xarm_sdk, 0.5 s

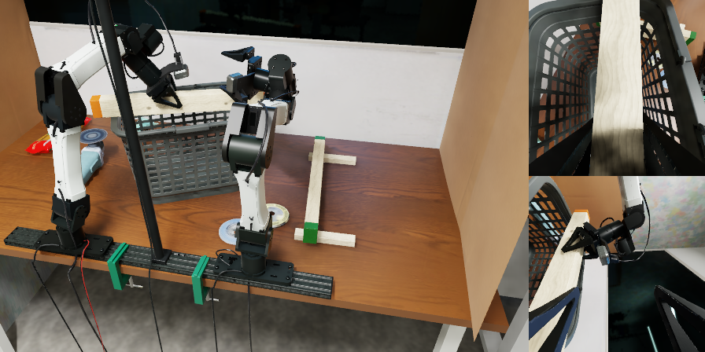R 318 -110 426, 22 97 10, -2 -10 100, 94. L 348 49 309, 22 -54 -81, -94 -33 -4, 40. Camera -777 -413 853, 81 14 -56, 18 -98 1
right.set_servo_cartesian([317.6, -110.4, 425.7, 84.4, 0.0, 167.3])
right.set_gripper_position(814)
left.set_servo_cartesian([348.2, 49.2, 308.8, -177.1, -35.6, -72.3])
left.set_gripper_position(348)

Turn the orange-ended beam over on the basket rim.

right.set_servo_cartesian([314.7, -109.9, 426.7, 84.4, 0.3, 167.4])
right.set_gripper_position(824)
left.set_servo_cartesian([346.0, 49.0, 318.0, -175.8, -36.3, -73.7])
left.set_gripper_position(0)
